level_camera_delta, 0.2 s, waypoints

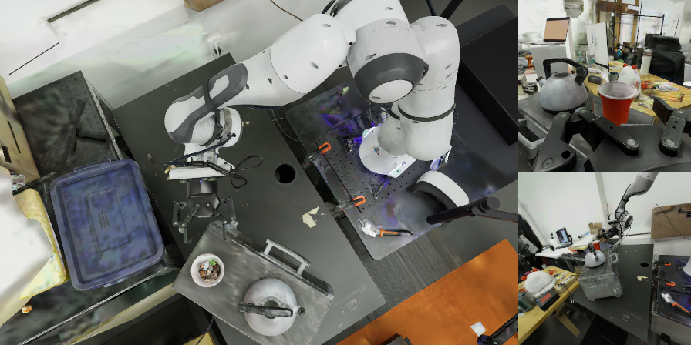R -127 869 59, 8 9 -99, -100 0 -8, 88. Camera 1187, 0 97 26, 100 0 0

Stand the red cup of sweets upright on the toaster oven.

done
